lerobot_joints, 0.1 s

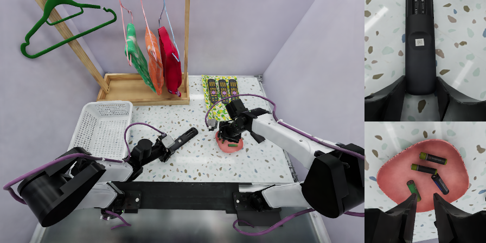R joints 19 94 60 -47 -5 -58, 283 -217 61, 12 14 -98, 97 -22 8, 24. L joints -35 91 11 52 15 8, 238 86 19, 54 -71 -45, -79 -61 1, 47. Camera 29 26 703, 47 0 -88, 1 -100 0
{"right_j1.pos": 19.2, "right_j2.pos": 93.5, "right_j3.pos": 60.5, "right_j4.pos": -47.5, "right_j5.pos": -4.8, "right_j6.pos": -58.3, "right_grip.pos": 28, "left_j1.pos": -35.1, "left_j2.pos": 90.7, "left_j3.pos": 10.5, "left_j4.pos": 52.2, "left_j5.pos": 15.1, "left_j6.pos": 8.5, "left_grip.pos": 54}

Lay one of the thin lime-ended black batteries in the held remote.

{"right_j1.pos": 22.6, "right_j2.pos": 96.1, "right_j3.pos": 65.7, "right_j4.pos": -46.1, "right_j5.pos": 3.3, "right_j6.pos": -46.1, "right_grip.pos": 27, "left_j1.pos": -35.1, "left_j2.pos": 90.7, "left_j3.pos": 10.5, "left_j4.pos": 52.2, "left_j5.pos": 15.1, "left_j6.pos": 8.5, "left_grip.pos": 1}
